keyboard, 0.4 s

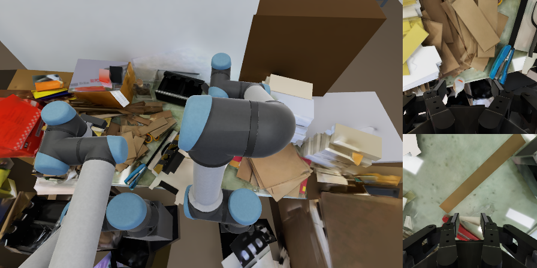R 109 857 642, 10 99 7, -54 0 84, 33. L -390 772 325, 0 100 -1, 96 0 -29, 70. Camera 962, 1 88 47, 100 -1 0

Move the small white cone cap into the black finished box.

R> a95 r7 w48 k3 q22 j2 x33 L> a50 f44 s44 q8 x8
